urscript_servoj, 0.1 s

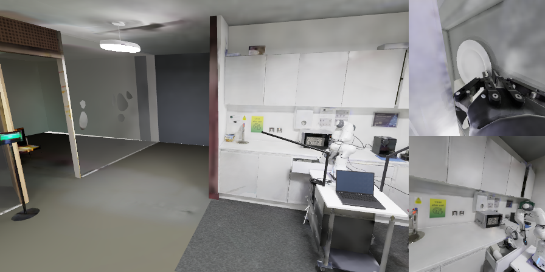R joints -31 35 43 -161 -155 122 65, 361 112 -176, 68 -2 -73, -73 0 -68, 16. Camera -2714 901 913, 94 27 -23, 28 -96 0
servoj([-0.5439, 0.6180, 0.7438, -2.8088, -2.7134, 2.1323, 1.1304])
rq_move(208)

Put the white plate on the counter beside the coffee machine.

servoj([-0.5185, 0.6351, 0.7224, -2.8121, -2.7312, 2.0811, 1.1483])
rq_move(207)
